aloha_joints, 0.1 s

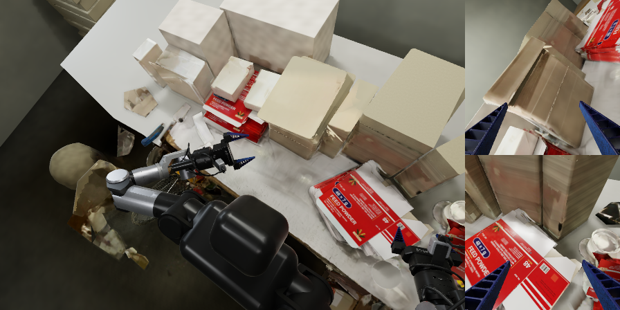R joints 39 -65 -58 -122 -106 56 -115, 343 -426 227, 76 29 -57, 36 -93 0, 103. L joints 42 80 9 -133 30 -31 115, 327 201 227, 67 -74 0, -46 -41 -79, 103. Camera 117 -117 1176, 14 35 -92, 54 -81 -23
[0.742, 1.394, 0.165, -2.318, 0.528, -0.543, 2.009, 1.00, 0.679, -1.141, -1.006, -2.130, -1.851, 0.975, -1.998, 1.00]

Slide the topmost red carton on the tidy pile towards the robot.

[0.660, 1.411, 0.103, -2.296, 0.502, -0.553, 2.025, 0.89, 0.679, -1.141, -1.006, -2.130, -1.851, 0.975, -1.998, 1.00]
